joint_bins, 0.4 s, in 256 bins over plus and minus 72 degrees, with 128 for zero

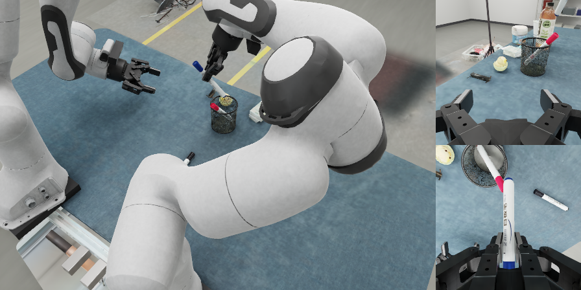R joints -58 51 91 -119 -29 112 54, 459 5 252, -28 32 -91, -79 -62 3, 14. L joints -15 24 38 -147 -101 99 118, 462 233 106, 52 -78 -34, -83 -56 0, 85. Camera -171 -520 889, 52 40 -75, 61 -79 0

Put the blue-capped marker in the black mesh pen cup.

147 152 117 162 139 105 107 1 128 128 128 128 128 128 128 255
